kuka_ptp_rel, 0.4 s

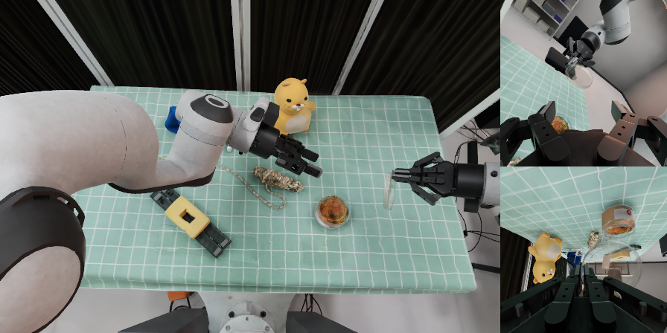R joints -22 16 -18 -130 59 97 -17, 445 -369 175, 25 85 -47, -96 26 -3, 4. L joints 7 30 -29 -117 -73 111 50, 454 -158 210, -33 -92 -22, -72 9 69, 78. Camera 199 -15 845, 36 1 -93, 2 -100 0

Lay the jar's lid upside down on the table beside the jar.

R: PTP_REL {A1 3.15, A2 -3.58, A3 0.31, A4 -2.37, A5 -5.60, A6 10.39, A7 4.00}
R: GRIP(0.0)
L: PTP_REL {A1 1.80, A2 -2.19, A3 3.15, A4 2.73, A5 7.16, A6 -2.10, A7 1.42}
L: GRIP(65.9)
